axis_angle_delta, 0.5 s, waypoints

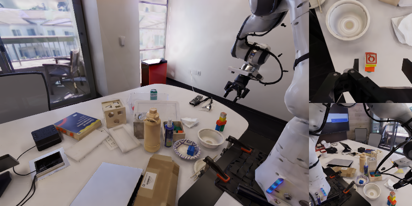R 354 -380 244, 14 46 -88, 95 -32 -1, 70. Camera 50 533 655, 65 -60 -47, -67 -74 2

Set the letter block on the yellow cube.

position: 0.0 0.0 0.1; rotation: -0.74 -0.35 0.58 0.3; gripper: 7.0
